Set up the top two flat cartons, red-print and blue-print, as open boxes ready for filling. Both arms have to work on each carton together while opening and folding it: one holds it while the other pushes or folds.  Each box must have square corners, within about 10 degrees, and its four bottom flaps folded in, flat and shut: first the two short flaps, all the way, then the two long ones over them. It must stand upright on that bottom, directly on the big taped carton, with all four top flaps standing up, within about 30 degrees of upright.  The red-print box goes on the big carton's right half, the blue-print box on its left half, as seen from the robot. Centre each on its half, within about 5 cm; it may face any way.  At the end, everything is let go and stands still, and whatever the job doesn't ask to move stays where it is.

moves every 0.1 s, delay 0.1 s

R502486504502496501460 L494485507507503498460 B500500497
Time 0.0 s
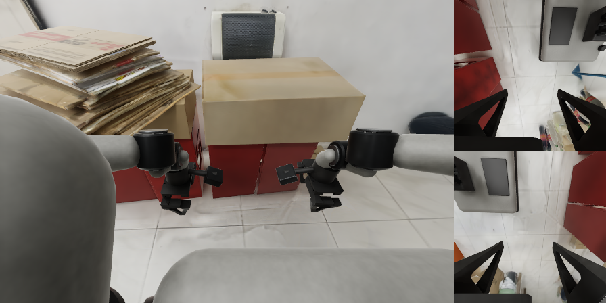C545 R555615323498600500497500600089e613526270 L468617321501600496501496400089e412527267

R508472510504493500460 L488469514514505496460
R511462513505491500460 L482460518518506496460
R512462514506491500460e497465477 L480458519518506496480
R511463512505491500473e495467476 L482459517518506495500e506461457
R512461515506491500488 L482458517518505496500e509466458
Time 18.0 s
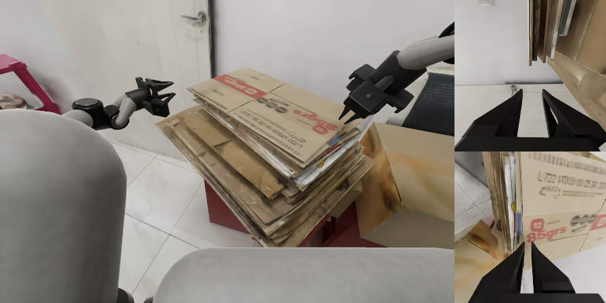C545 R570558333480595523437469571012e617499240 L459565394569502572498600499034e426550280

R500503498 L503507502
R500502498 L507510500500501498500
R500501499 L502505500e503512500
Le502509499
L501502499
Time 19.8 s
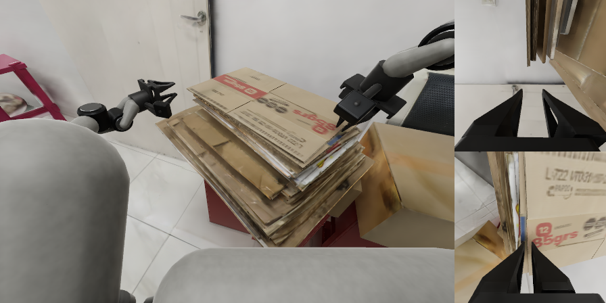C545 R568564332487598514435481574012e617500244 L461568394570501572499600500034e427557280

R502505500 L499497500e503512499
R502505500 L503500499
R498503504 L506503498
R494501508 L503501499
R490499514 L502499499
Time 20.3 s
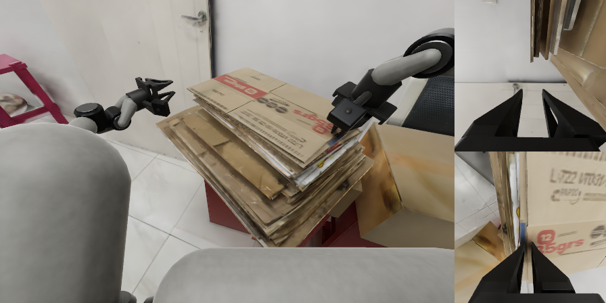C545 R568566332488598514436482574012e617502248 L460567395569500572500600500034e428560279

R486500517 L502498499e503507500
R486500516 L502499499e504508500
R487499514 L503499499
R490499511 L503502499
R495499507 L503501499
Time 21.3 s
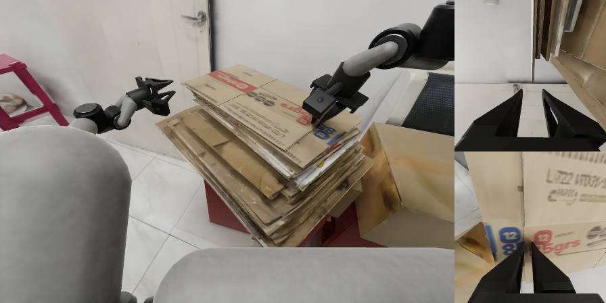C545 R560566342487598514435481574012e616504259 L461567394570501572500600500034e428562279

R497500505 L499499500
R497500505 L500498500
R498499504 L499497500
R499499502 L499498500
L499498500
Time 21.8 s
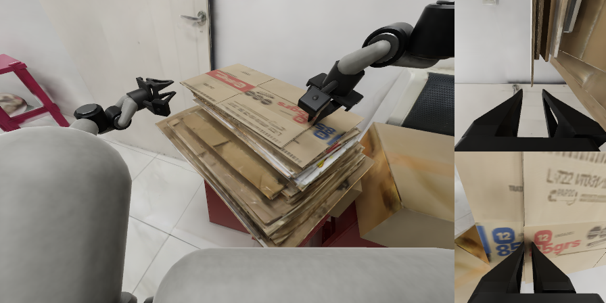C545 R559566343487598514435481574012e616505261 L460567394570501572500600500034e429563279

hold
hold
hold
hold
hold
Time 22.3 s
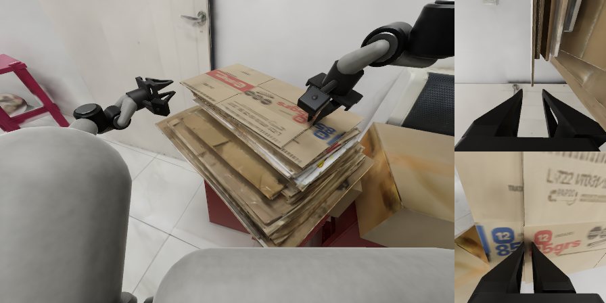C545 R559566344488598514435482574012e616505261 L460567394570501572500600500035e430563280

R502490499 L511500510
R503480497 L522502521
R502480497 L520501521
R507474492 L517497514
R513471485 L513498511
R514470485 L510501510
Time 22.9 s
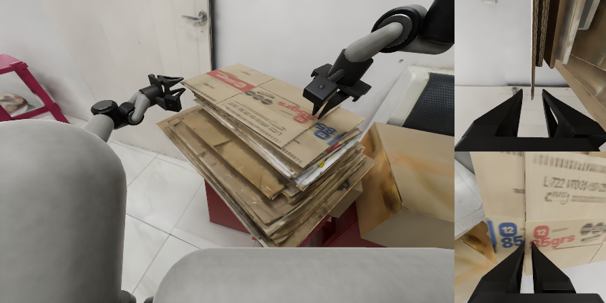C545 R563556341488598513436482575012e616502256 L469567402570500572500600500035e436563287

R517470488503502501500 L511501511499501500488
R520472488504504502500 L512500512499501500488
R522473491504504502500 L512499510500500500493
R524475495506505503522 L509497505501500500479
R527477497508507505522 L502500502500500500479
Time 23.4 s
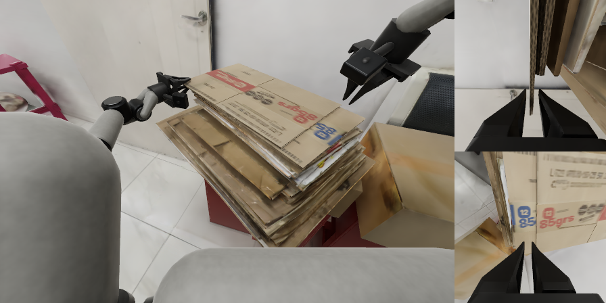C545 R572546337487597518441478578020e616498245 L474567405571501570500600499010e440562291

R528479499508508505514 L498500502500499500491
R529478500508508505500 L498503502
R527479501508508505500 L499502501
R526479501508508504500 L499502501
R515485500506504503500 L499502501
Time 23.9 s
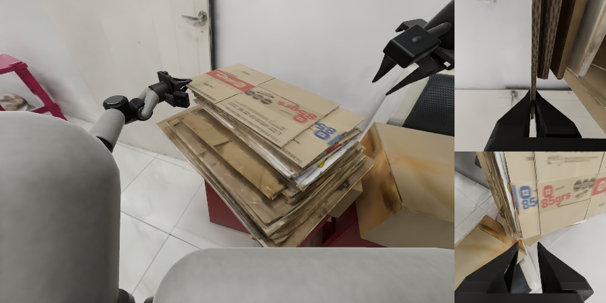C545 R586538338484594532456465582033e616497234 L473567406571500571500600500004e441562291

R510488499505502503500
R510488500505503503500 Le503504500
R513487500505504503500 Le503504500
R510488500504503503500
R507490499503502502500
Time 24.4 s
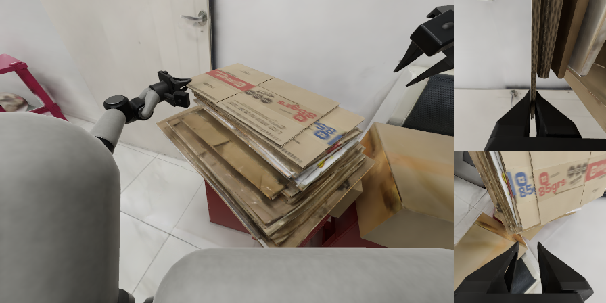C545 R592535338483591538462459583033e615496230 L473567406570500571500600500004e441562291

R505491500503501502500
R503491500504501502500
R503492500503501502500
R503492499503501501500
R503493499
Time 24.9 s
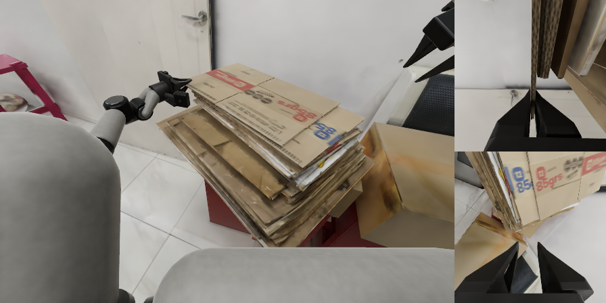C545 R595533338483590540465456583033e615496228 L473567406570500571500600500004e441563291

R503492500503501501500
R501493500
R500494500
R499495500
R499495500
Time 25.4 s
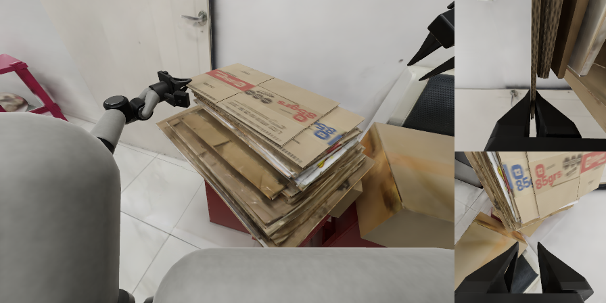C545 R596532338483589541466455583033e615496228 L473567406570500571500600500004e441563291

R499495500
R499495500
R499497499
R499498499
hold
hold
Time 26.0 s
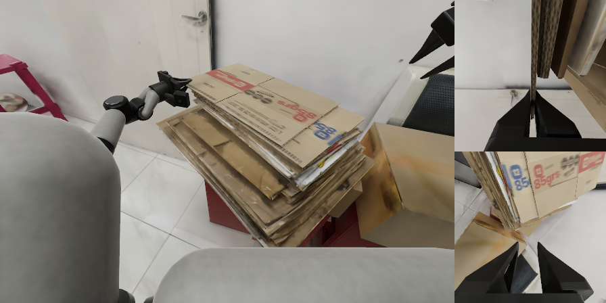C545 R596531338482589543466454582033e615496227 L473567406570500571500600500004e440562291

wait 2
L500482500499500501497
L500466500498500502497
L501453499498500503497
L499447500499498502497
L500442497498495503497
L501444493495492503497
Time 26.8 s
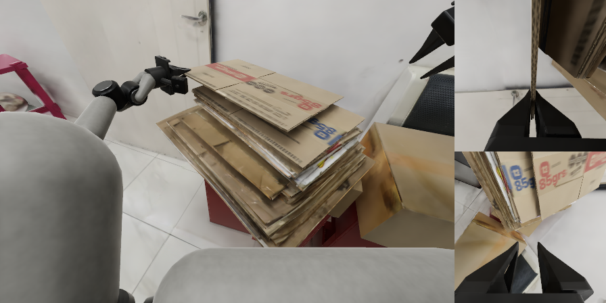C545 R596531338482589543466454582033e615496227 L473552406567512573493599491004e434558287

L503455488492490503497
L501465487491489504497e476474480
L502475487491489504497e480473483
L501476487491489504497
L503470486492489503497
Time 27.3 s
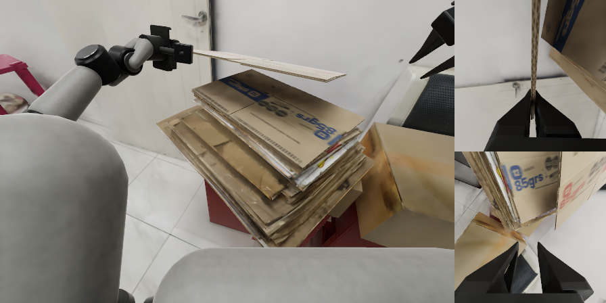C545 R596531338482589543466454582033e615496227 L474539399548532581487595470004e424547279

L504469486493489503497
L505471487492489504497
L505473486492489504497
L506470486493489503497
L506470486492489503497
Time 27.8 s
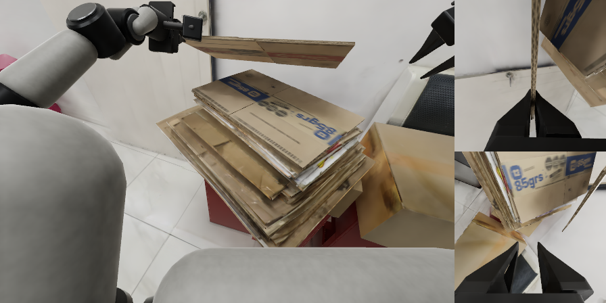C545 R596531338482589543466454582033e615496227 L474530393528550582488586451004e422536277

L505471486492489504497
L506469486493489504497
L508468486494490504497
L509468485494490504497
L508468486493489504497
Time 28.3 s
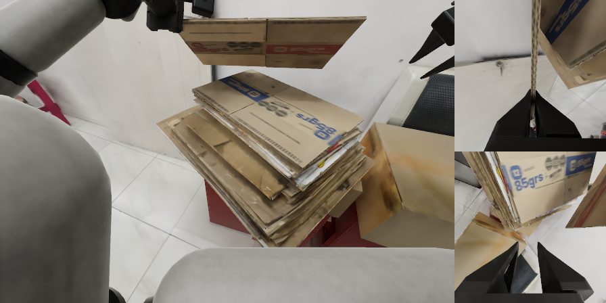C545 R596531338482589543466454582033e615496227 L475523387509565575491576436004e426524280

L506468487493489504497
L505468488494489504497
L506468487494488504497
L506476492497493502497e515469498
L505482497e507482496
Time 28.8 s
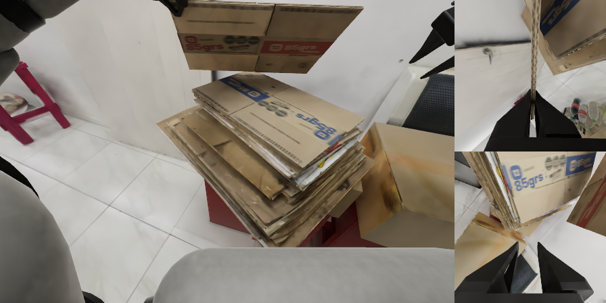C545 R596531338482589543466454582033e615496227 L477514381490576564498565424004e433512283

L503489500503500499497
L500492501
L500493501
L500493501
L499496500
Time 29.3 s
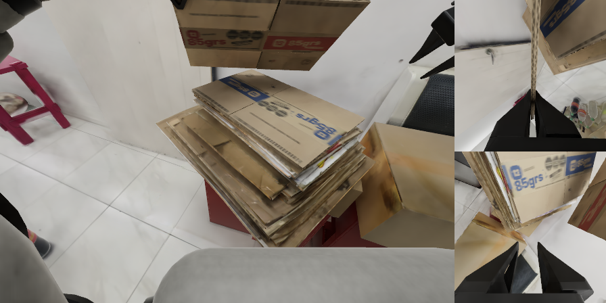C545 R596531338482589543466454582033e615496227 L478513381490575566498566425004e434508282

L499496500
L500497500
L501498500
hold
hold
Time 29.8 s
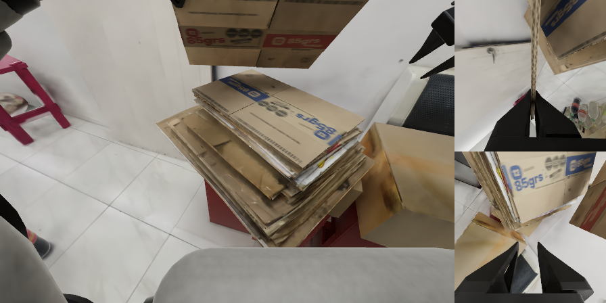C545 R596531338482589543466454582033e616496227 L477512381490574566499567425004e435508282

hold
B501496497
B501491495
B501486493
B501482493
B500480492
B500480491
B500480491
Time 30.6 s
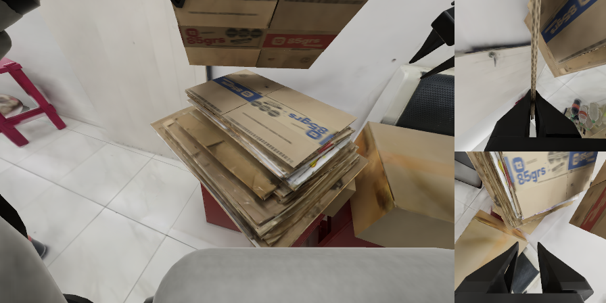C545 R591533340483589543467454582033e609497229 L473514384491574566499567425004e429510285

B500480491
B500480492
B500480492
B500481492
B500481492
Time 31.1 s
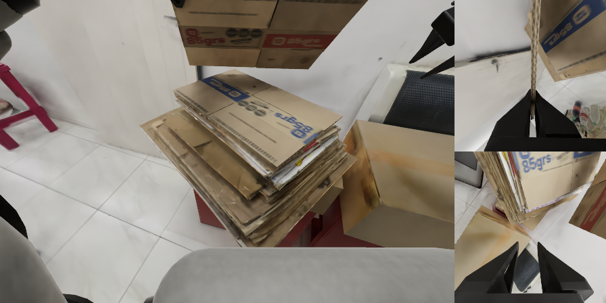C545 R594533339483589543467454582033e612498228 L476514383491574566498567425004e432510285

B500481491
B500480491
B500480491
B500480492
B500480492
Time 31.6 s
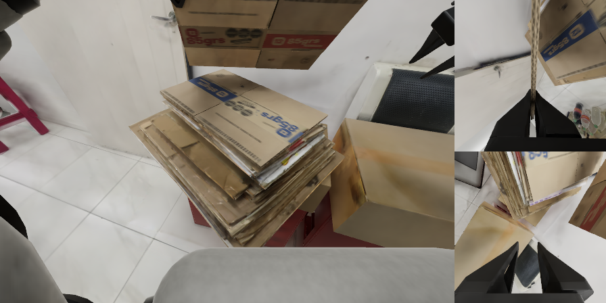C545 R594535341483589543467454582033e611500230 L475516385491574566498567425004e431512287

B501481492
B501481492
B501481491
B500480491
B500480492
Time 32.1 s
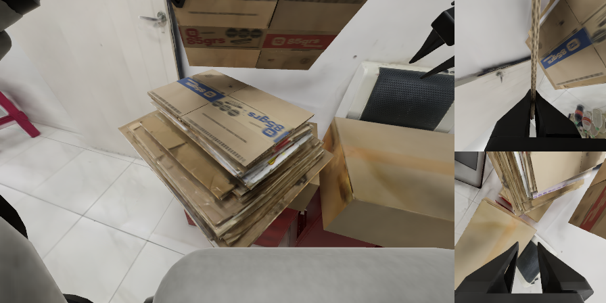C544 R594534339483589543468454583033e610499228 L476515385492574566497567425004e431511287

B500480492
B500480492
B500480492
B500480492
B500480491
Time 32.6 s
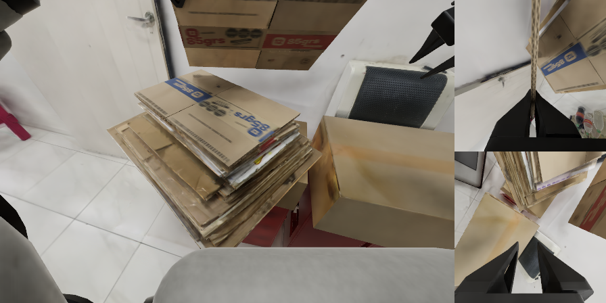C545 R592534339483589543467454582033e610499228 L474515384491574566498567425004e430511285

B500481491
B500481491
B500481492
B501480492
B501480492
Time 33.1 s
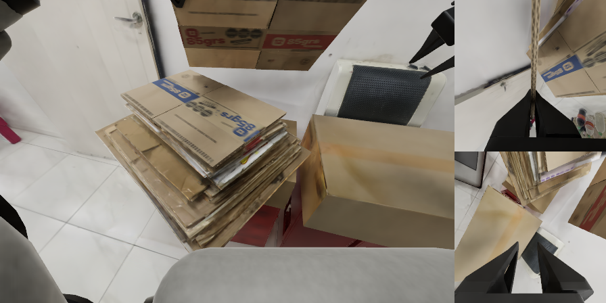C545 R594534339483589543467454582033e611498228 L476514384491574566498567425004e431511286

B501480492
B500480491
B500480491
B500481492
B500481492
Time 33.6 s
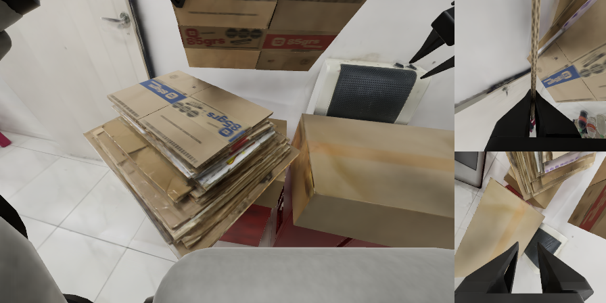C545 R593536338483589543467454582033e610500227 L475516382491574566498567425004e430513284

B500481492
B500480492
B500480491
B501480491
B501480492
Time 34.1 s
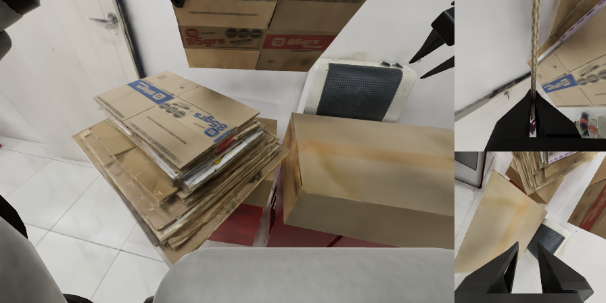C545 R593533341482589543466454582033e611498231 L474514384490574566499567425004e431510285

B501481492
B500481492
B500481492
B500480491
B500480491
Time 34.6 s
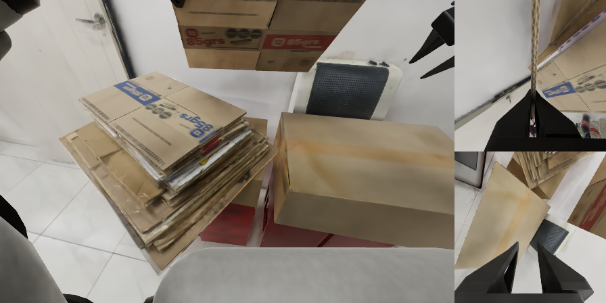C545 R597533340483589543466454582033e615497229 L478513383491574566499567425004e435510285

B500480491
B500480492
B501480492
B501480492
B501480492
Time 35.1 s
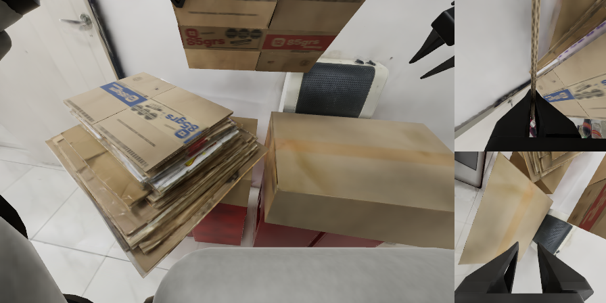C545 R594537340483589543466454582033e612501229 L475518384491574566499567425004e432514285

B500481491
B500481491
B500481491
B500481492
B501480492
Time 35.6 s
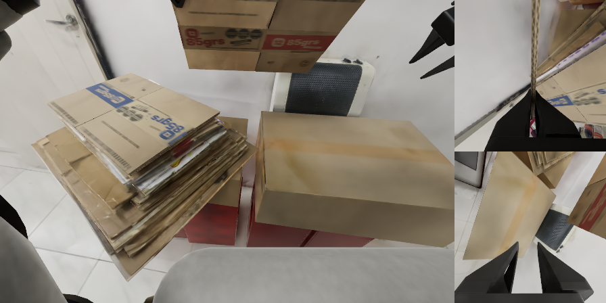C545 R596536339482589543466454582033e615501228 L478517382490574566499567425004e435513283

B501480492
B501480492
B501480492
B500480492
B500481491
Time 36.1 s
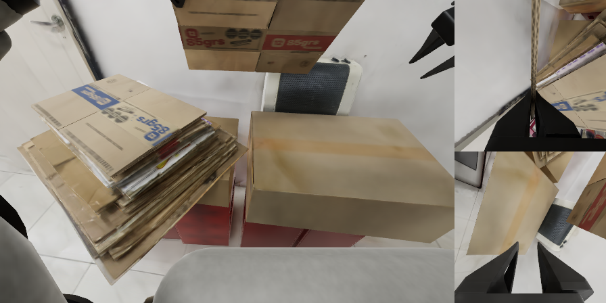C545 R595532336483589543467454582033e613497225 L477513381491574566498567425004e433509282

B500481491
B500481491
B501480492
B501480492
B501480492
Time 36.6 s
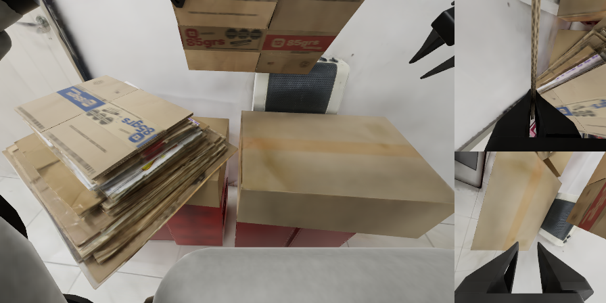C545 R597534338483589543466454582033e615498227 L478515382491574566499567425004e435511283

B500480492
B500481492
B500481491
B500481491
B501480491
